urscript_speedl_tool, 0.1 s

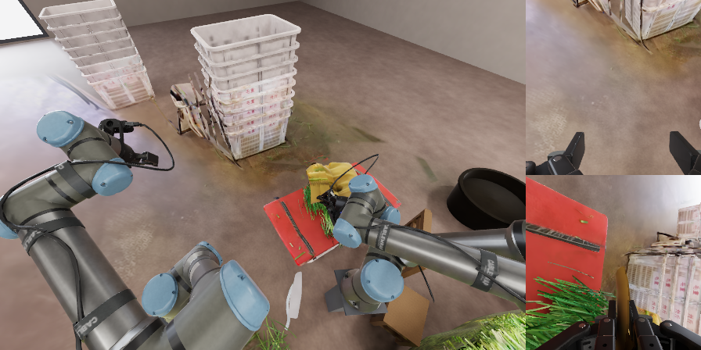R 235 774 472, -48 62 62, -38 -79 48, 15. L -441 515 470, -5 88 48, 100 2 7, 88. Camera 1357, -3 78 62, 100 3 0

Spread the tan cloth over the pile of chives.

speedl(in_tool([0.115, -0.065, 0.175, 0.04, -0.04, -0.09]), a=5) # right
rq_move(254) # right
speedl(in_tool([0.000, 0.000, 0.000, 0.00, 0.00, 0.00]), a=5) # left
rq_move(0) # left
